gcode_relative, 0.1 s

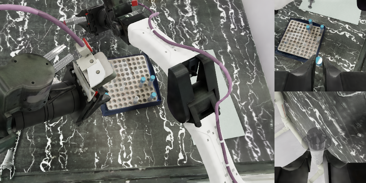R 558 108 57, 58 51 -64, -57 -30 -76, 21. L 226 16 227, 49 -79 -38, -85 -53 -1, 14. Camera 23 15 703, 41 -13 -90, 1 -99 14

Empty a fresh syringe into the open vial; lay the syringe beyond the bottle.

T1 G91 G1 X1.7 Y1.3 Z0.5 A0.3 B-0.3 C0.0 S0.0
T2 G91 G1 X0.0 Y0.0 Z0.0 A0.0 B0.0 C0.0 S0.0
